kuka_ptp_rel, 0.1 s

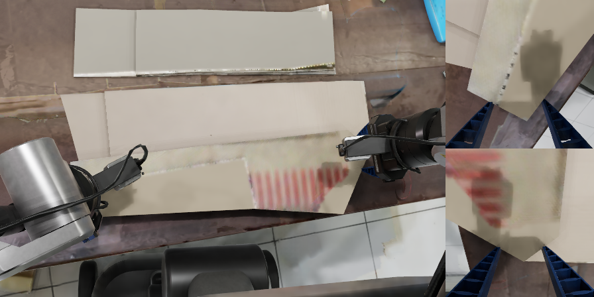R joints -39 -77 63 -119 118 -65 52, 259 -283 52, -1 2 -100, 100 10 0, 60. L joints -20 80 -55 -135 -131 -66 -95, 179 276 53, 3 -4 -100, -86 -50 -1, 71. Camera 159 202 845, 14 -23 -96, -4 -97 23

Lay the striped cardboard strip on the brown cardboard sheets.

R: PTP_REL {A1 -0.56, A2 0.62, A3 -0.09, A4 1.16, A5 -0.50, A6 -0.27, A7 -0.54}
R: GRIP(58.5)
L: PTP_REL {A1 -1.13, A2 -0.55, A3 0.26, A4 1.35, A5 1.62, A6 -0.33, A7 1.22}
L: GRIP(68.0)
